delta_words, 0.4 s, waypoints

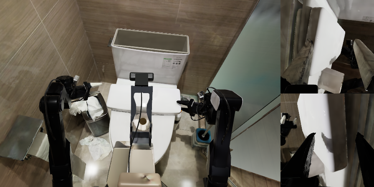R 234 840 476, -80 41 45, 38 91 -15, 57. L -220 772 541, 80 36 48, 34 -93 14, 58. Camera 864, 1 83 55, 100 -1 0

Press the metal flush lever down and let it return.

R right 0 tipaway 0 open 1 L right 37 up 137 away 94 tipaway 4 ccw 18 tipright 5 open 1
